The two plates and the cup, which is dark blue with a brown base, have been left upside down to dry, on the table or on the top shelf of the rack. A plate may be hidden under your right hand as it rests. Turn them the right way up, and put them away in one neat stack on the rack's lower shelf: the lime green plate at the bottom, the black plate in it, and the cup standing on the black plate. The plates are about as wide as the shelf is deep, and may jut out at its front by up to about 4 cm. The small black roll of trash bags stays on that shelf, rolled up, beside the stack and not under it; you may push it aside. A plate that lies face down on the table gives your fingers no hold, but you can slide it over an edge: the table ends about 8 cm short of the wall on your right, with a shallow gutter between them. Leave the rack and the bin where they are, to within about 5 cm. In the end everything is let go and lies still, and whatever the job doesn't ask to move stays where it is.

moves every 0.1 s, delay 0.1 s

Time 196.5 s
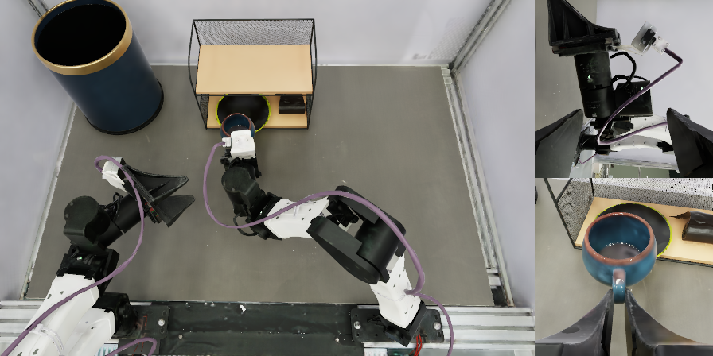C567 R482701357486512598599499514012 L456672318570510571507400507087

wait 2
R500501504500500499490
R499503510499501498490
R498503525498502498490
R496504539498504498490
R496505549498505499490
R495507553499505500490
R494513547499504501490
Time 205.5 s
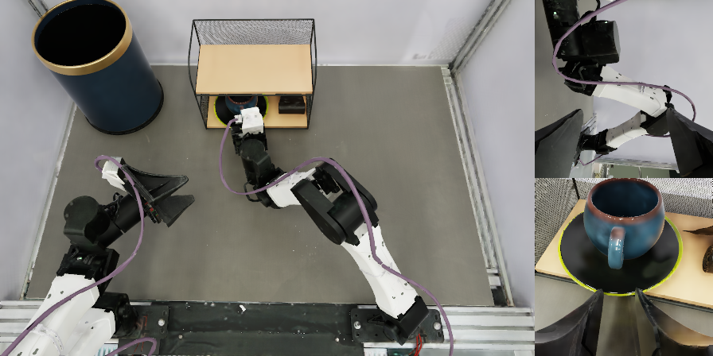C567 R484716383479510597598500521033 L456671318570510571507400507087

R502508498
R502507499
R500505499
R500503500
R500503500
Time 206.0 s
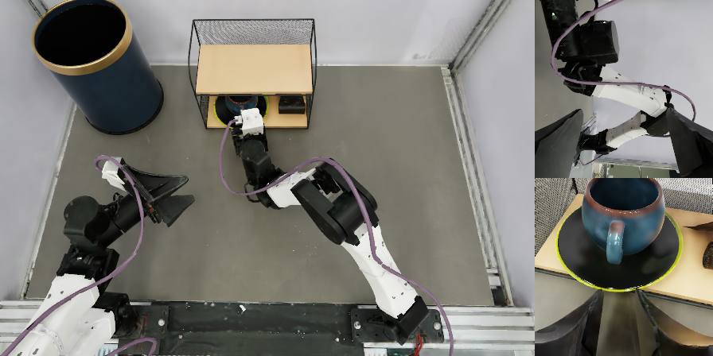C567 R484717382480512597598499521033 L456671318570510571507400507087

R500502500
R502498495500501501500
R504494491501502501500
R510488478502502502509
R515475469503502503509
R518463461505502505512
R517455460506502506506
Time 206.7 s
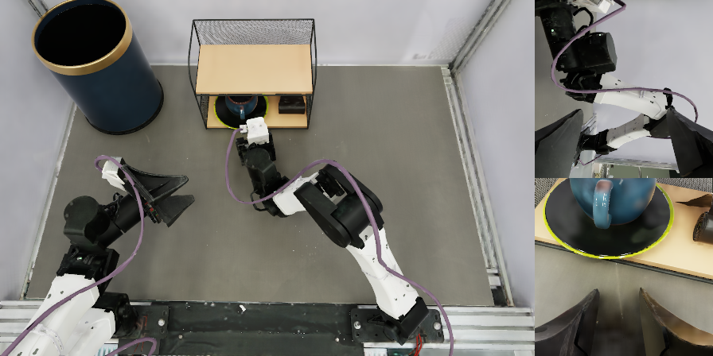C567 R489720374480517596598496521042 L456671318570510571507400507087

R520455461506502507510
R524462462505503505506
R527468464504503504509
R527471466503503504505
R520475474503502504506
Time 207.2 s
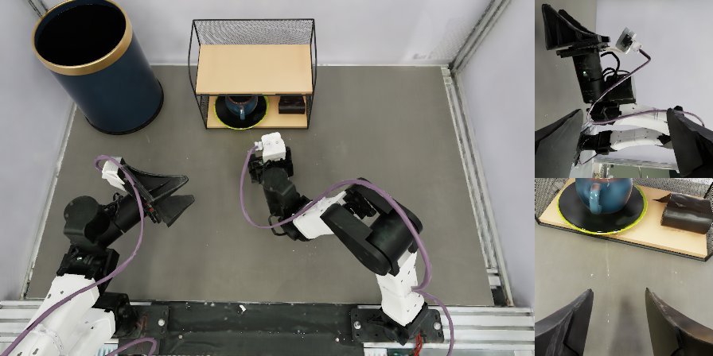C567 R497709359479515596597496522054 L456671318570510571507400507087

R514478481503502504500
R506486491503502504500
R503494496502502503500
R501498499502502502500
R500497500502502502500
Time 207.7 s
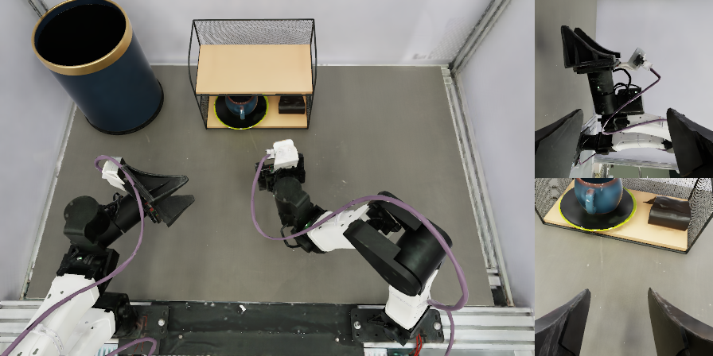C567 R503703351478514597597498522059 L456671318570510571507400507087

R500497500502502502500
R500497500502502502500
R500498500501502502500
hold
hold
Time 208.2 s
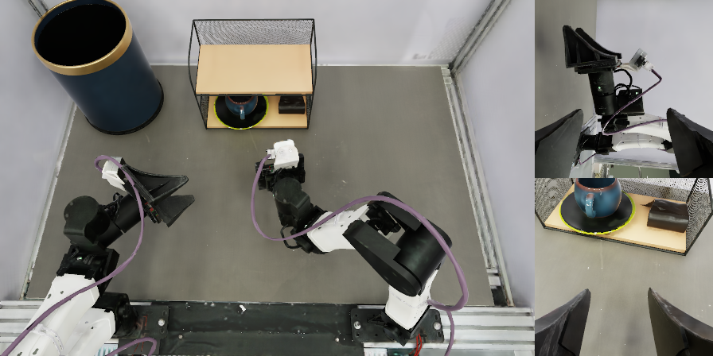C567 R503702351479512597598499521059 L456671318570510571507400507087

hold
R500502500
R499502499
R499503499
R500503500
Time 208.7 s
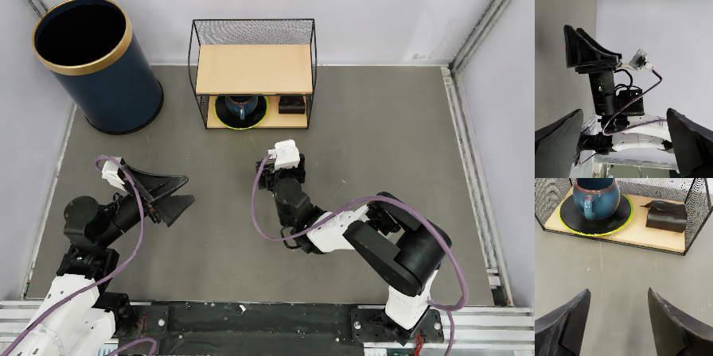C567 R503701351480511597598500520059 L456671318570510571507400507087

R500502500
R500502500
R500503500
R500502500
R500502500
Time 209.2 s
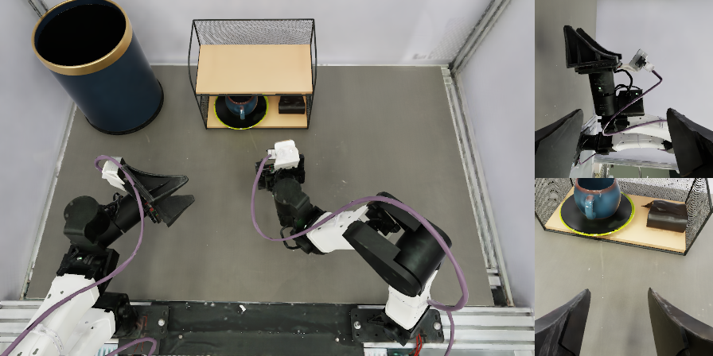C567 R503701351480511597598500520059 L456671318570510571507400507087

R500502500
R500502500
R500502500
R500502500
R500502500
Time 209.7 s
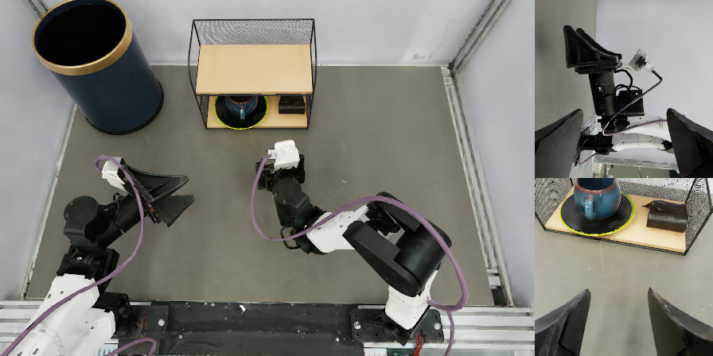C567 R503701351480511597598500520059 L456671318570510571507400507087

R500502500
R500502500
done
